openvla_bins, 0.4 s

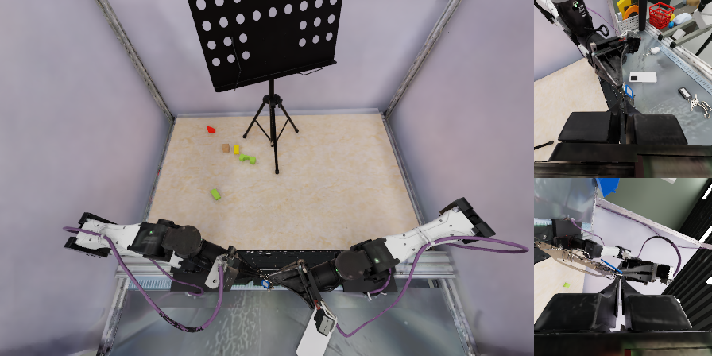R 21 253 536, -93 38 1, -8 -16 -98, 3. L -29 241 540, 91 42 3, -40 88 -26, 2. Camera 860, -4 -48 -87

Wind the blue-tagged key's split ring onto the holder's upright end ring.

128 123 119 128 128 128 0 128 123 120 127 128 128 0
